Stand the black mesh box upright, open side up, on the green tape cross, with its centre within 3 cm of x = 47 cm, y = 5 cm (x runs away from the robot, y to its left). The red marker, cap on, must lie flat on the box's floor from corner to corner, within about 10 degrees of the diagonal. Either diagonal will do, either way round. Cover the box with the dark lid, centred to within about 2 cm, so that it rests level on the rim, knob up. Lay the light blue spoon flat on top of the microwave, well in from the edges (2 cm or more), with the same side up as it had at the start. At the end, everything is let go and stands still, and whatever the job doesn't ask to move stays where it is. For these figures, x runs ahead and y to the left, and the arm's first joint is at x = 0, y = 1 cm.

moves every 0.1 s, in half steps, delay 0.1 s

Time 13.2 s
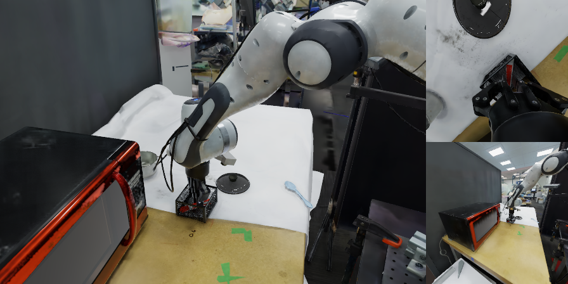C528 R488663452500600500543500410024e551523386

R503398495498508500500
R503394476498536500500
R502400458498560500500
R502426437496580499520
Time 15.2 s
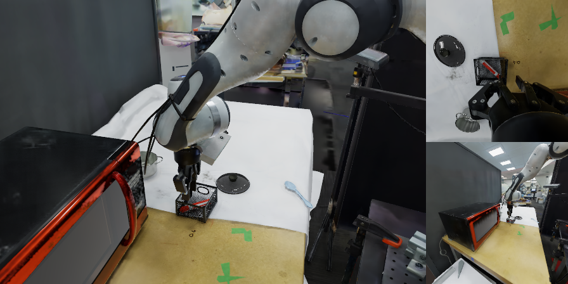C528 R483643438501600500465500406044e548506371

R498504502
R498504502
R498502502
R498502502
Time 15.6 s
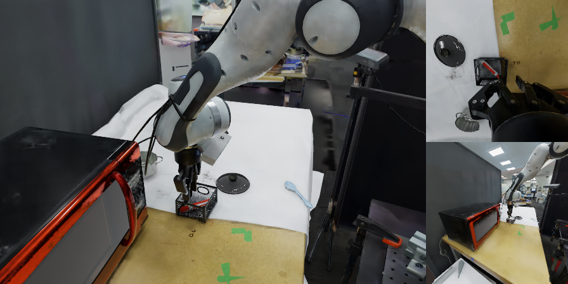C528 R483643437501600500466500406044e548506370

R498502502
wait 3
R498522502
R498544500500502502500
R498568500
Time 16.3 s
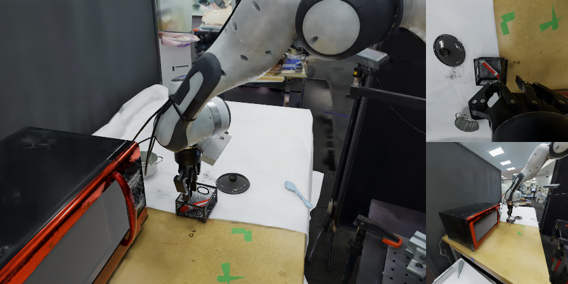C528 R483643437501600500466500406044e548507371

R500584502
R496578507
R492564511
R487540512
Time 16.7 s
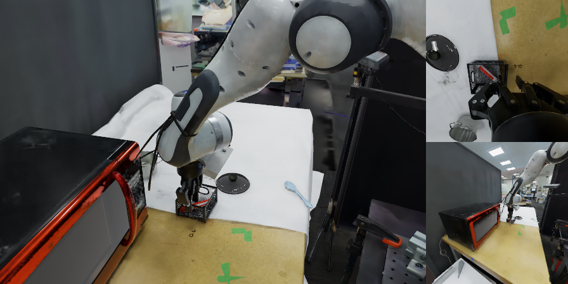C528 R484653436501600500465500406044e546511372

R487520512
R488510510
R488504510
R490506508498500500460
